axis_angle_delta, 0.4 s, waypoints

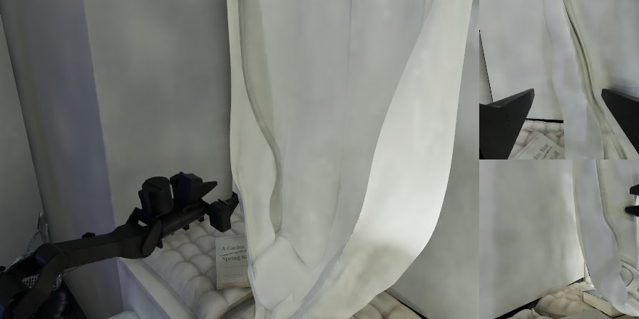R 618 213 350, 97 22 9, 22 -97 1, 86. Camera 215 -614 864, 43 80 -42, 88 -47 0

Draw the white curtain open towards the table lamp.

position: 0.6 -2.6 0.0; rotation: 0.14 -0.27 -0.95 2.0
